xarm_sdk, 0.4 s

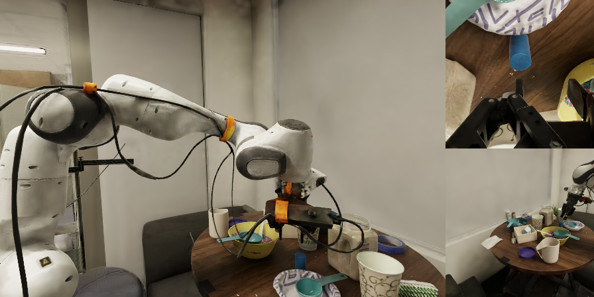R 611 -99 111, 24 28 -93, -71 70 3, 54. Camera 181 -563 406, 43 90 -6, 90 -43 -2
arm.set_servo_cartesian([610.6, -99.4, 110.5, 178.4, 21.8, -135.3])
arm.set_gripper_position(519)

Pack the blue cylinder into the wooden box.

arm.set_servo_cartesian([612.8, -128.1, 106.4, 179.5, 22.0, -135.4])
arm.set_gripper_position(518)
